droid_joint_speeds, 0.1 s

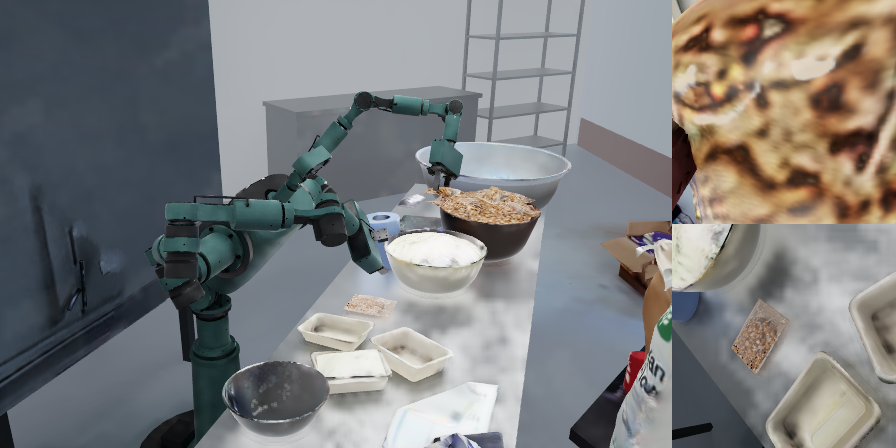R joints 71 50 150 90 -29 46 -4, 643 -153 297, 15 74 -66, 52 -63 -58, 86. L joints 87 -68 -79 -56 -19 -95 36, 667 383 304, 1 -53 -85, 25 82 -51, 59. Base. Camera 1081 -1466 876, -36 87 -34, 92 38 0

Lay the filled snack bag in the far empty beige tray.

[-0.22, 0.04, -0.06, 0.02, 0.59, -0.20, -0.19, 0.00, -0.19, 0.05, -0.13, -0.78, -0.46, 0.48, -0.15, 0.78, 0.000, 0.000, 0.00]
